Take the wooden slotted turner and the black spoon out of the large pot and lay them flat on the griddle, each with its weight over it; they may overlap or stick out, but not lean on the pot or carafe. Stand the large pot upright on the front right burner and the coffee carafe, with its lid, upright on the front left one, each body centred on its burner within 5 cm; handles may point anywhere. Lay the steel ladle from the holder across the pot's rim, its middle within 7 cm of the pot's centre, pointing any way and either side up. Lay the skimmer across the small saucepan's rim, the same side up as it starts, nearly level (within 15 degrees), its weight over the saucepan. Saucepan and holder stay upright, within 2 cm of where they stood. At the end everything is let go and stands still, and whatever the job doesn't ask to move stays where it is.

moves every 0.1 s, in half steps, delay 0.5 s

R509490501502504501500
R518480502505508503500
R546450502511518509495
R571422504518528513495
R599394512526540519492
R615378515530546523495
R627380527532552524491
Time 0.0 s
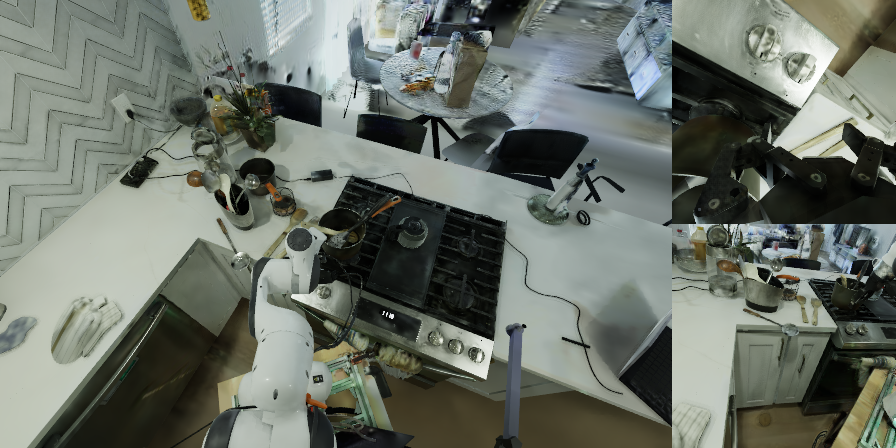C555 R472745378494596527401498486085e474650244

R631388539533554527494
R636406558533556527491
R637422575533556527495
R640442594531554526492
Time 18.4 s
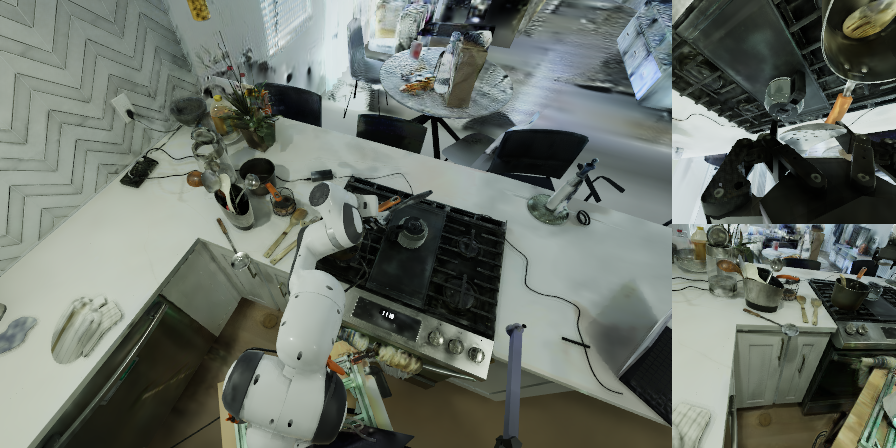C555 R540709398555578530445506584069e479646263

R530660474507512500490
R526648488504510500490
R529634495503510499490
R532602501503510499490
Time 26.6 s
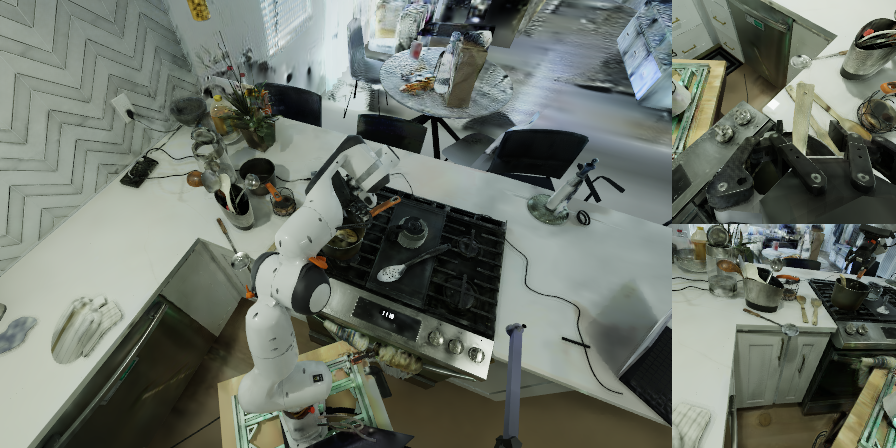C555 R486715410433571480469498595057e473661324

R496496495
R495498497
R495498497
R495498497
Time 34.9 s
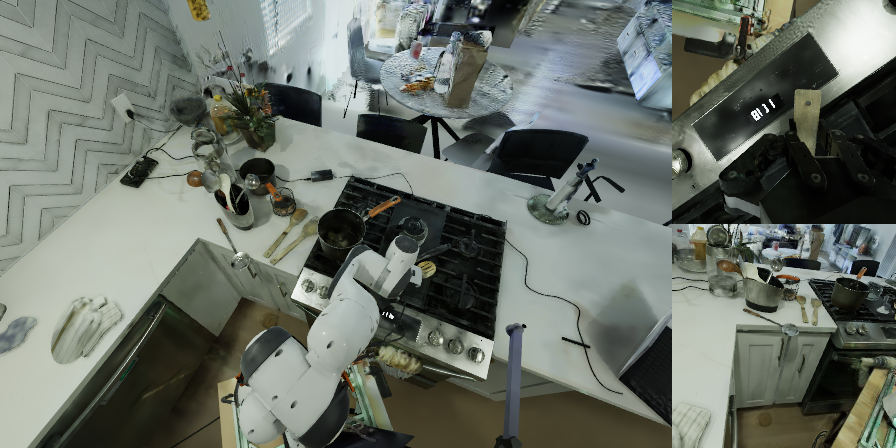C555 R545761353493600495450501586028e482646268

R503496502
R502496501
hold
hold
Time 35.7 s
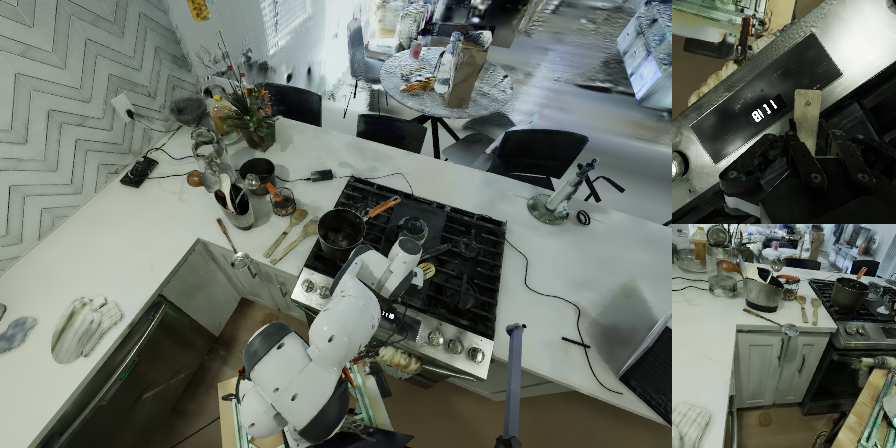C555 R545762352491599495449500586028e482646271

hold
R497498498500500500519
R498498499500500500519
R498498499500500500519
R498498499500500500511
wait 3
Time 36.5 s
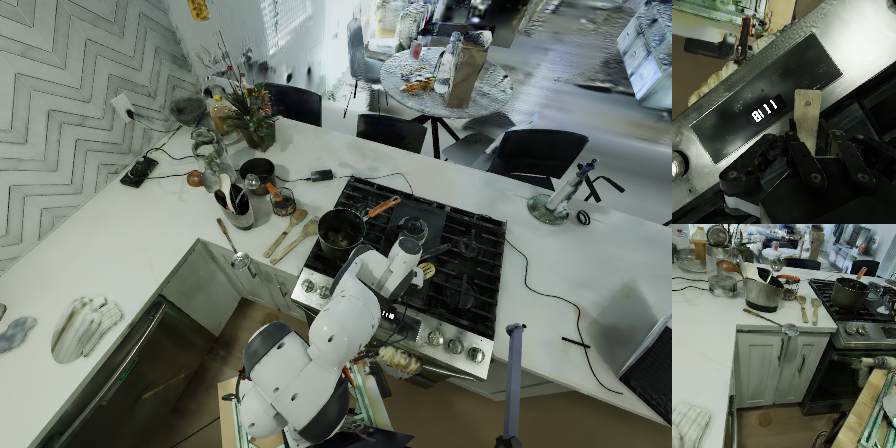C555 R545762352491599495449500586031e482646271

hold
hold
hold
hold
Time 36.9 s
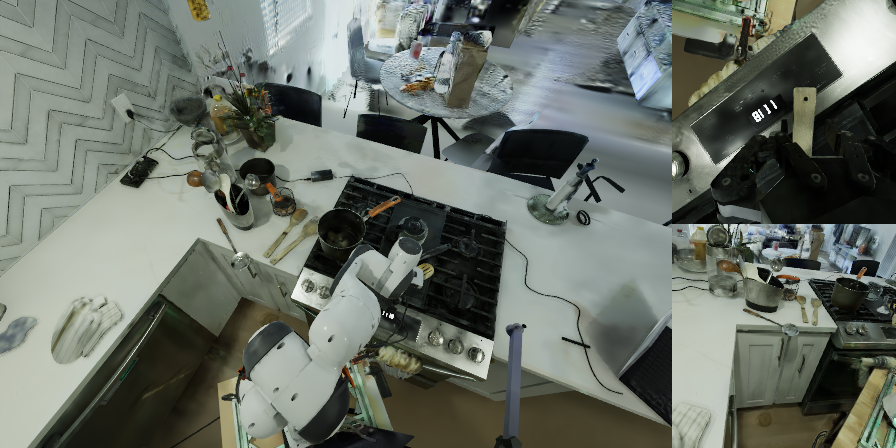C555 R545762352491599495449500586046e482646271

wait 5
R501486498
R503472499
R500432507
R497398517
R483370543500504496500
R466356566501506494500
R452360588500506493500
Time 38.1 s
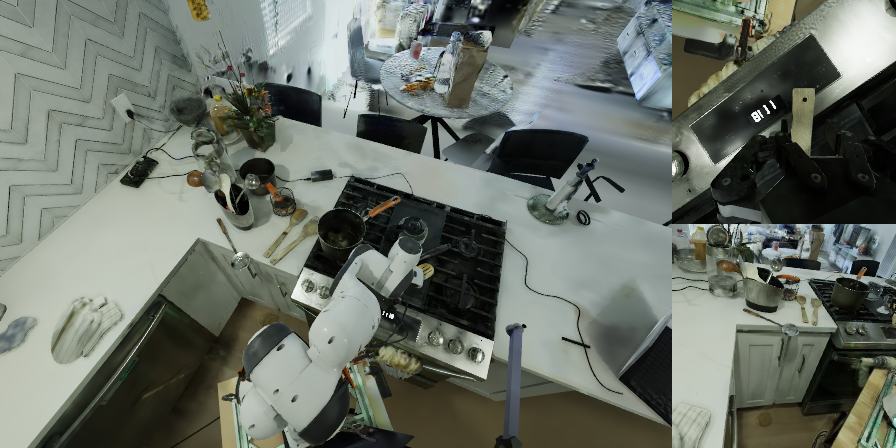C555 R545761352490599495448500585046e482646270

R443368599498506492500
R432394620497508493500
R422414637497508493500
R417448653494508494500
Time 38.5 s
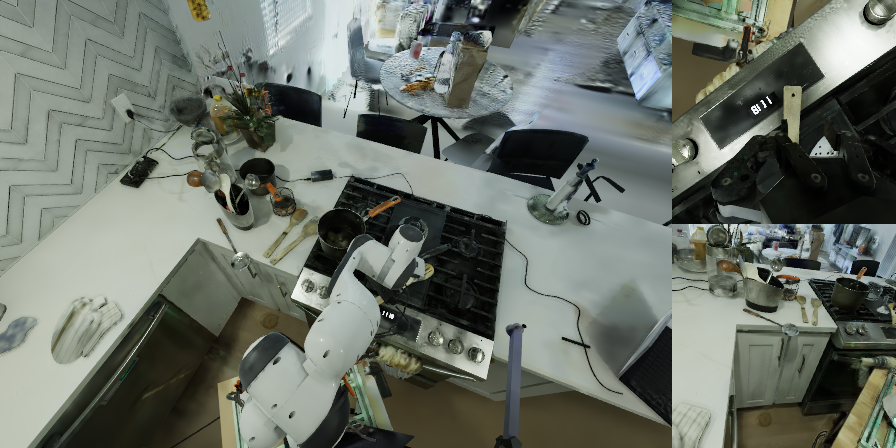C555 R543747356491599495448500586046e482646266

R415472664493508493500
R415496671493508493500
R416510674493508493500
R418516675493508493500
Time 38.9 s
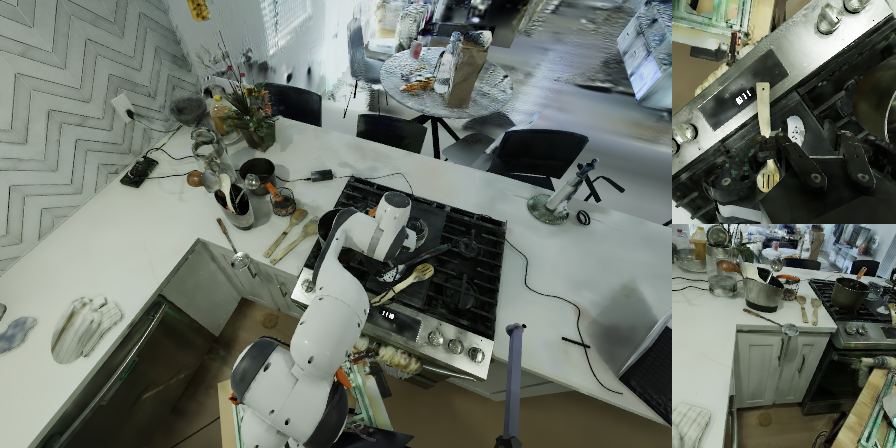C555 R534726369495600496450501587046e480646267

R417518677493508493500
R421518672493508493500
R425518667493508493500
R434520648493506493500
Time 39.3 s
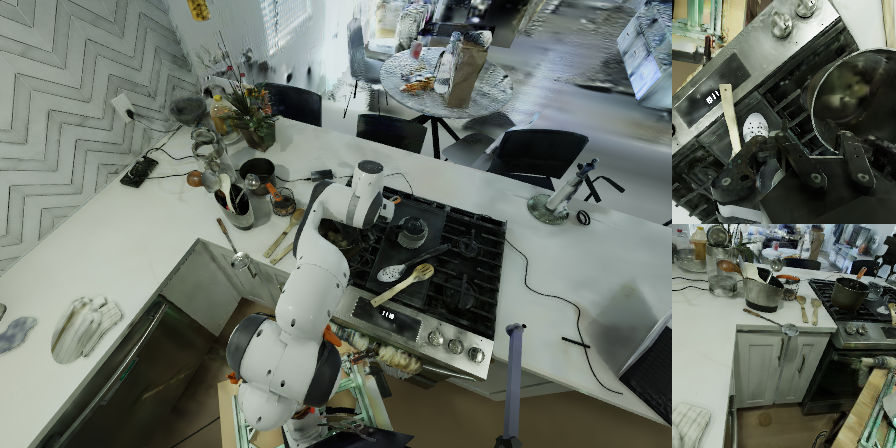C555 R520719390498600497452502588046e476645281

R445520631494506494500
R461520601496504495500
R474520576
R487518551
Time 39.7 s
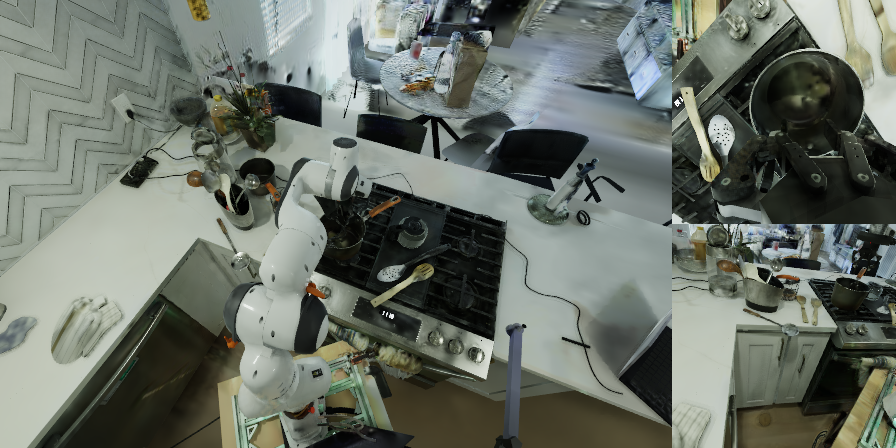C555 R506719413500600495455504589046e469649301

R493516534
R497516524
R497518520
R496520518
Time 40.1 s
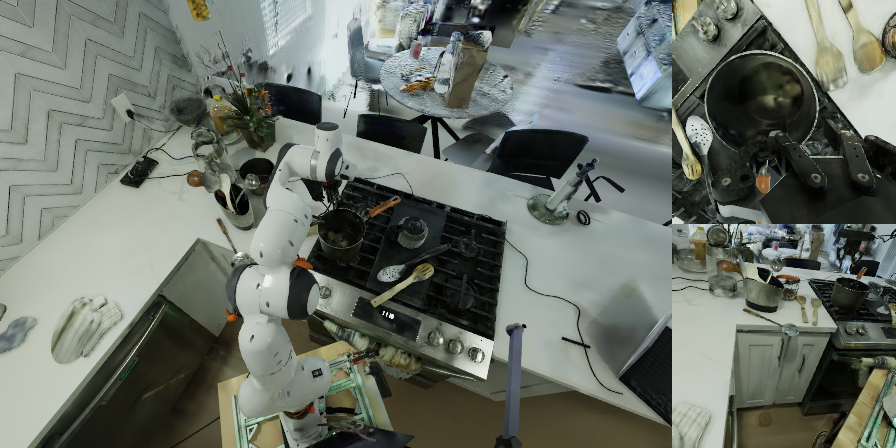C555 R498720428504600493457507590046e465655316

R493522519
R494522517
R497516512
R499508509
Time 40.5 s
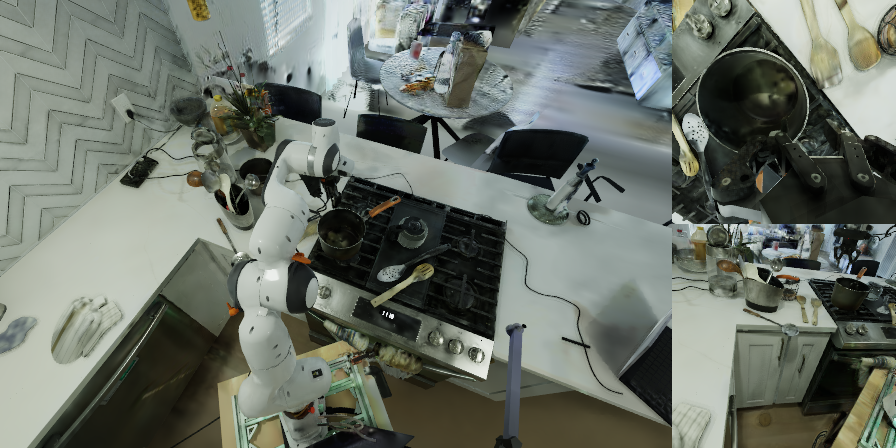C555 R497719431505600493457508590046e464658320

R501498503
R500494500
R499494497
R498496496
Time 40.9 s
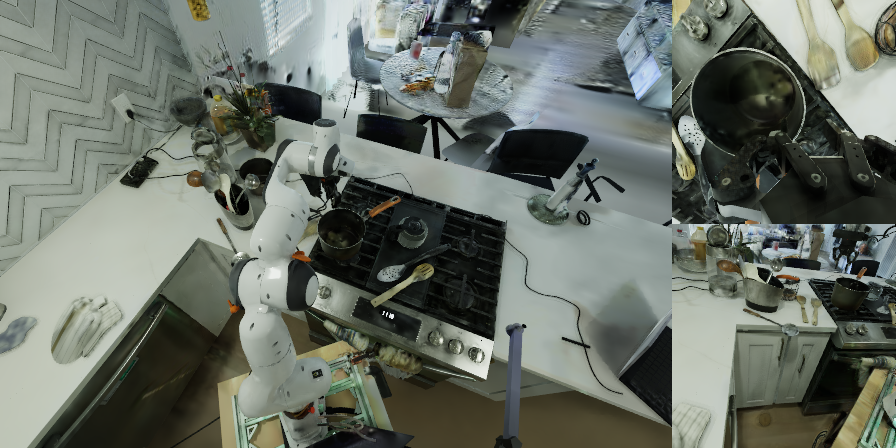C555 R497721433504600493458508590046e464659322

R499498494
R499500494
R499500494
R499500494
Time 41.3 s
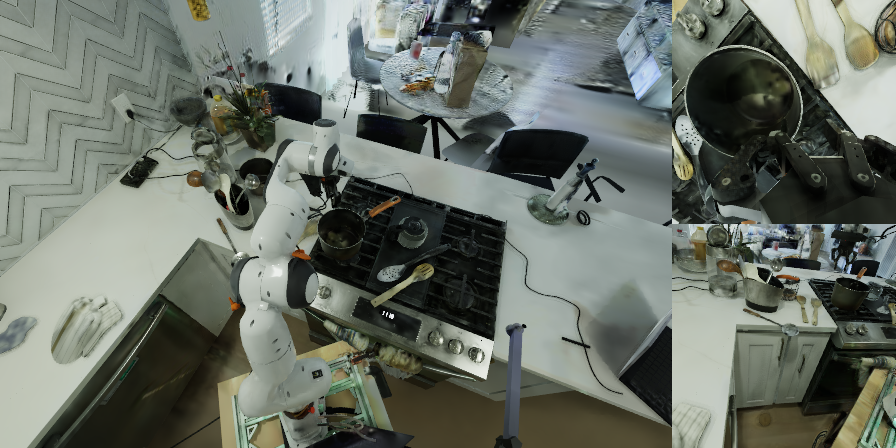C555 R497722434504600492458508590046e464660324

R499500494
R499500494
R497516493
R498532492
R499564490
R501590491502498497500
R503592492
R503584492
R503560492
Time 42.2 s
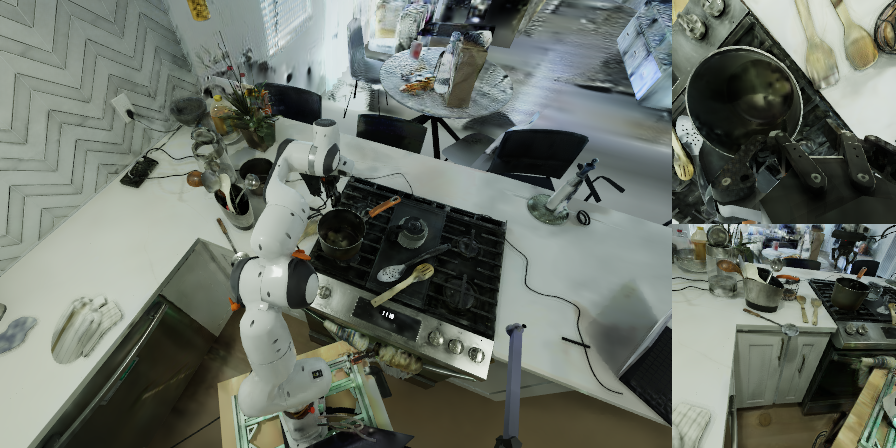C555 R497722434503600492458509590046e464660323

R504540493505498496500
R505522496505498496500
R504510498505498496500
R504502500505496496460
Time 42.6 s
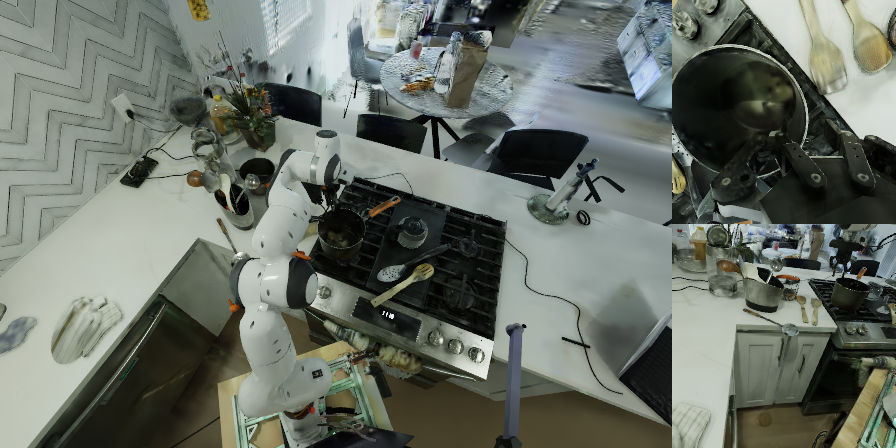C555 R497734433502600491458509590046e463660323

R504500500503496495460
R506502501503496495460
R504502500503498495467
R504502500502498497477
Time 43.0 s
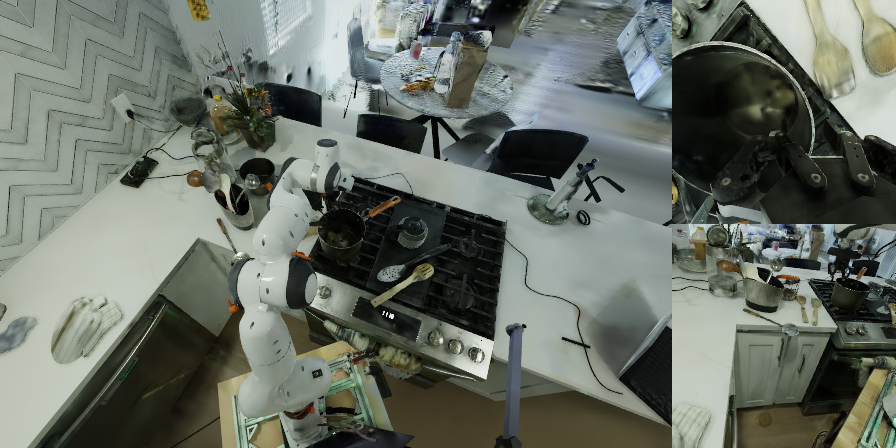C555 R496740432502600491458509590046e463660322

R506500499501500498486
R504500500
R504500500
R504500500
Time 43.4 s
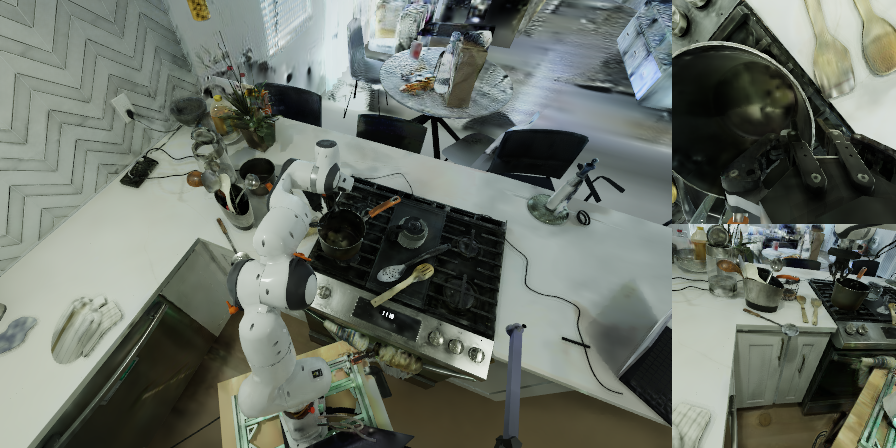C555 R496740432503600492458508590019e463659322

R504500500
hold
hold
hold
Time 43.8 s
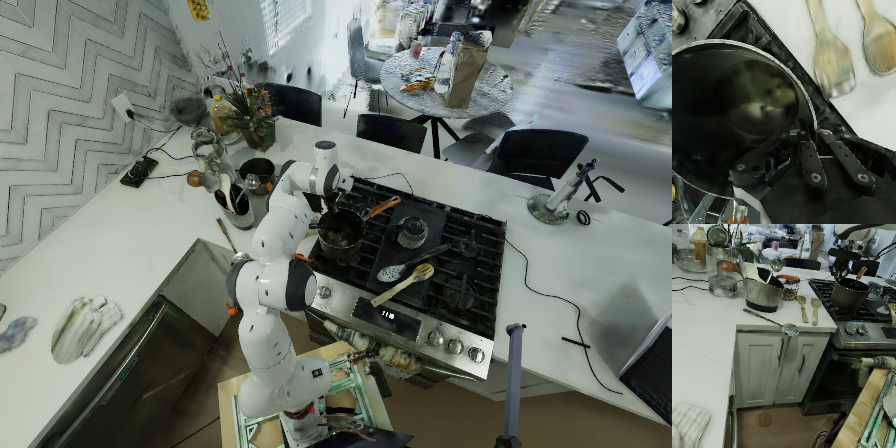C555 R496741432504600493457508590004e463658321

hold
hold
hold
hold
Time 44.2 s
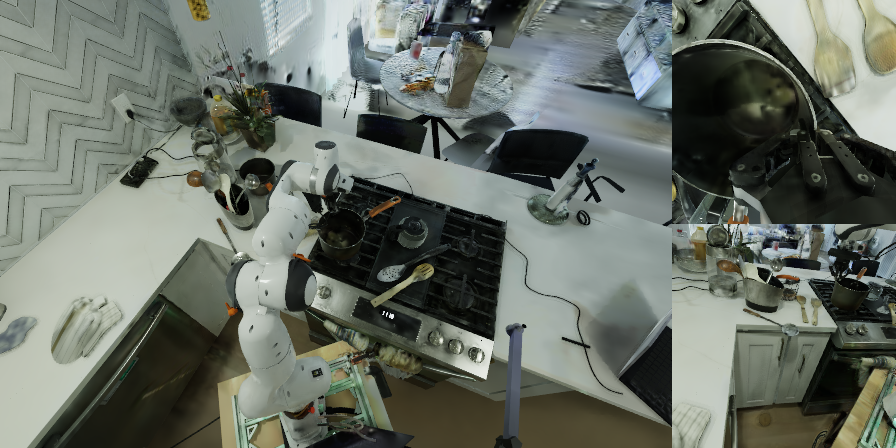C555 R497741432504600493457508590004e463658321

R499484502
R499470502
R510438492
R519406484
R552400454500496500496
R583406427
R614424396498494499496
R629442375497494501496
R633456366498492503496
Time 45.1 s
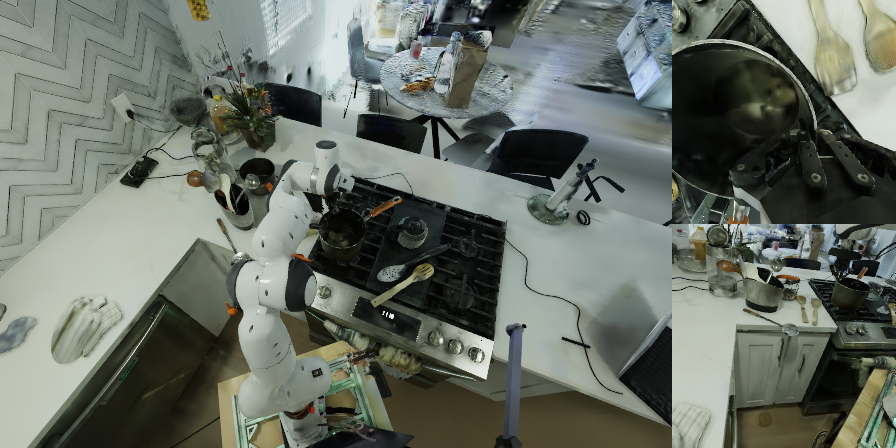C555 R498739431504600493458508590004e463658320

R630462366500492504496
R631466376501492503496
R633468387502492501496
R643474403503490499496
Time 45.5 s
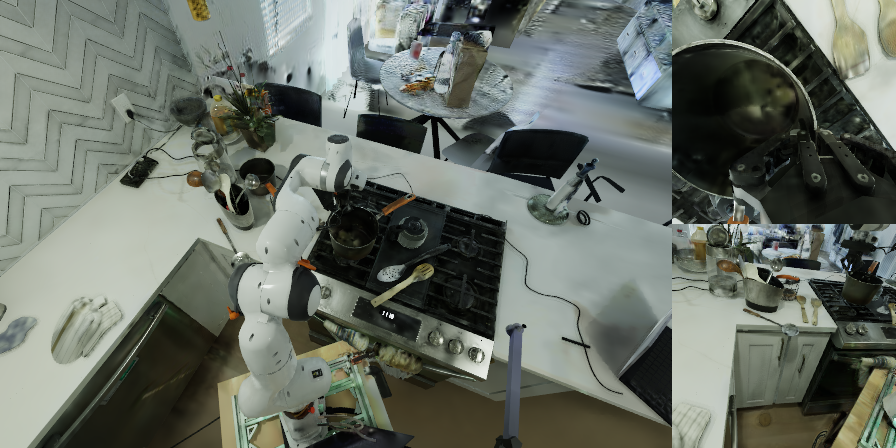C555 R511729423506600493457509590004e467655315

R650480417503490499496
R660488432504490498496
R666494448504492498496
R674500469502492497496
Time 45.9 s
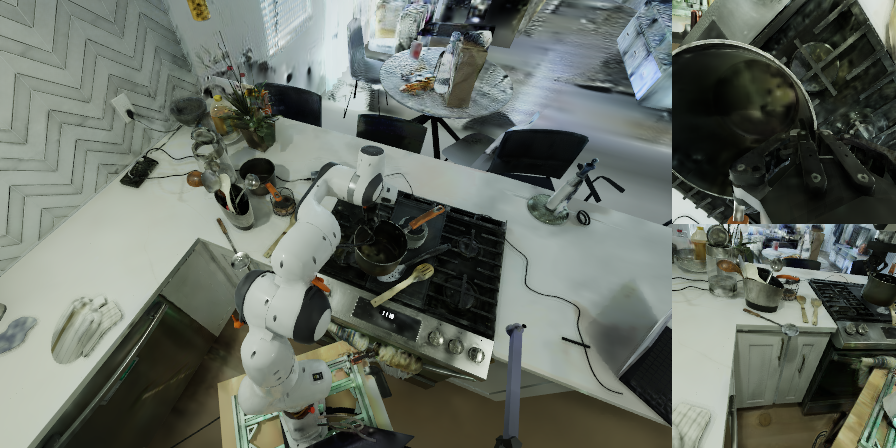C555 R534726404504600491455510589004e473650306

R684504484501492494496
R691506496500492493496
R697510502500492493496
R691510503497492493496
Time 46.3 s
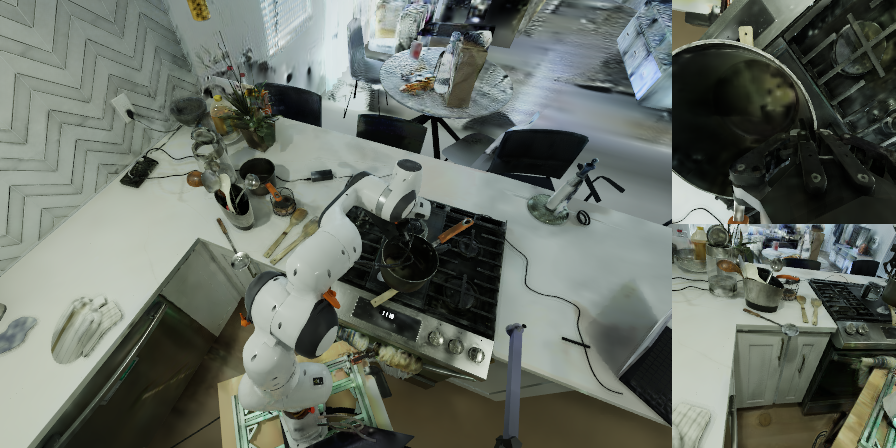C555 R557725388502600492452509587004e478650303

R680510501496492495496
R649514506495492497496
R623518510497492498496
R580524519498494499496
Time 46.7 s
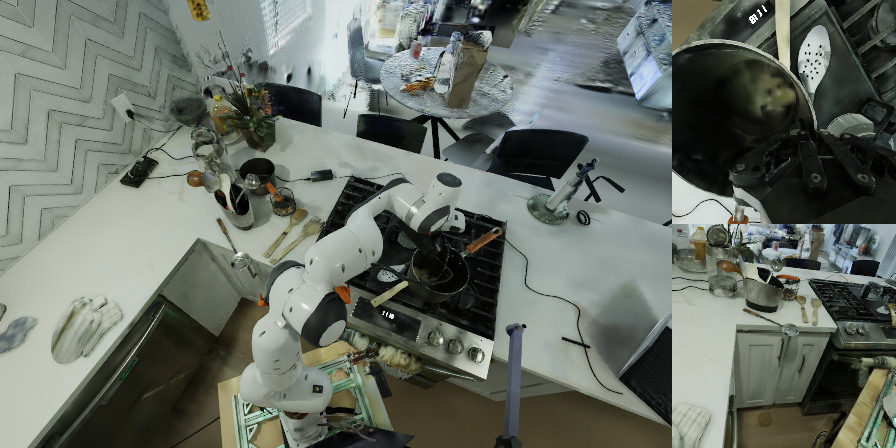C555 R582728381502600494451506587004e485655311

R547528522
R521520523
R510512522
R509502520
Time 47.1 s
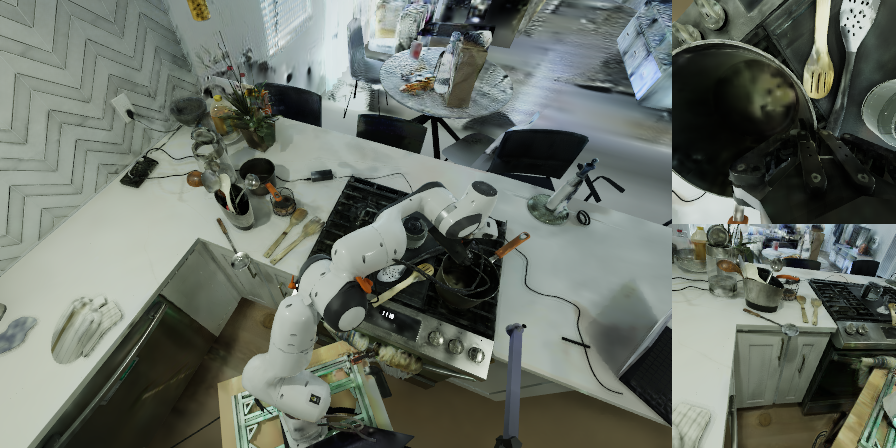C555 R606733377504600493449508586004e499667321

R513496517505496496496
R511498516505498496496
R511498516505498496496
R509498515504498498532
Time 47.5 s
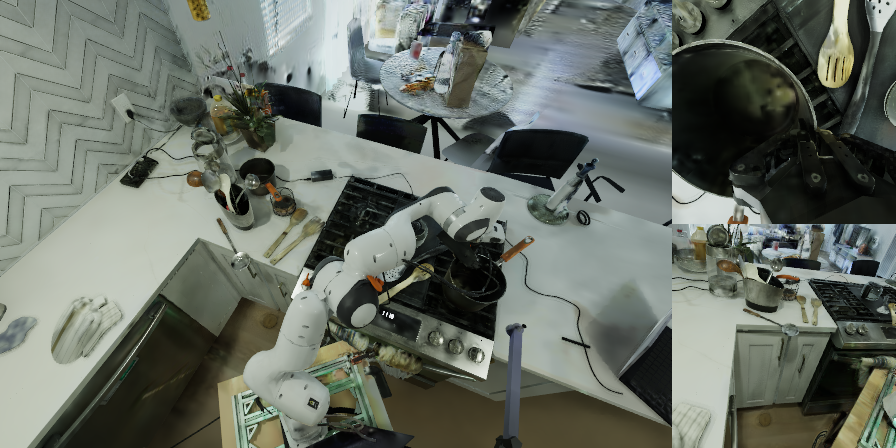C555 R613740377503600491448509585004e506675324

R509498515504498498532
R508498514504498498530
R507500511504498498520
R505502510503498499511
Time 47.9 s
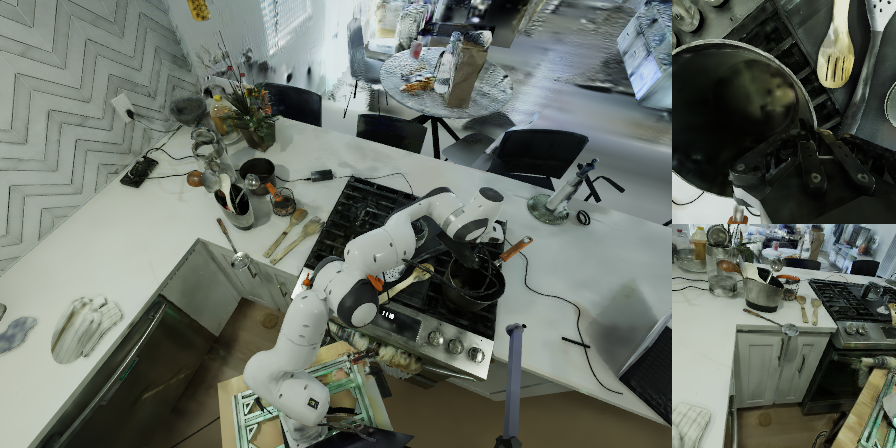C555 R613741377503600491448509585004e506675324

R504502509
R502504508
R504502505
R503502502
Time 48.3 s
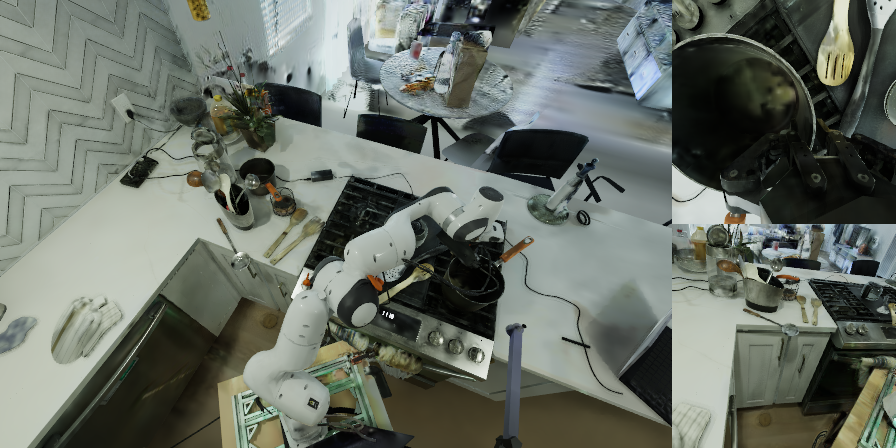C555 R614740378504600492448509585029e506675324

R504502500
hold
hold
hold
